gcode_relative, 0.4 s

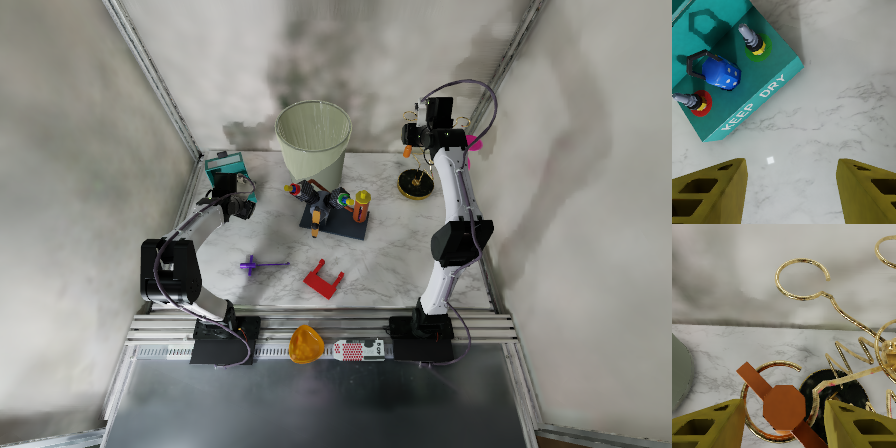R 536 -279 331, 79 4 -61, 5 -100 0, 39. L 400 300 118, 60 4 -80, -30 -92 -27, 45. Camera -172 -11 952, 51 -2 -86, 0 -100 2

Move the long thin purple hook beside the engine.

T1 G91 G1 X-28.2 Y-1.1 Z7.4 A0.0 B-0.5 C0.0 S40.1
T2 G91 G1 X-52.7 Y-7.3 Z-2.0 A2.1 B9.3 C-18.9 S45.2
